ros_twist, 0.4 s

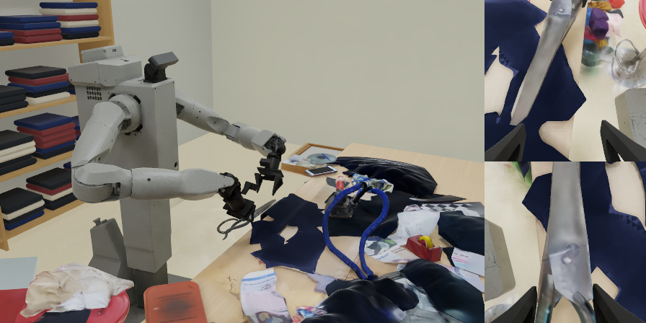R 572 -205 103, 15 53 -83, 96 -29 -2, 47. L 584 -11 134, -1 -71 -70, -100 2 -1, 63. Base. Camera 1089 -1626 881, -33 88 -34, 94 35 0

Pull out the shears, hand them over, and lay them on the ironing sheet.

right_twist: {linear: {x: 0.009, y: 0.025, z: 0.004}, angular: {x: 0.02, y: -0.02, z: 0.15}}
right_gripper: {position: 0.020}
left_twist: {linear: {x: 0.053, y: -0.057, z: 0.044}, angular: {x: 0.15, y: -0.02, z: -0.38}}
left_gripper: {position: 0.063}
cmd_vel: {linear: {x: 0.000, y: 0.000}, angular: {z: 0.000}}
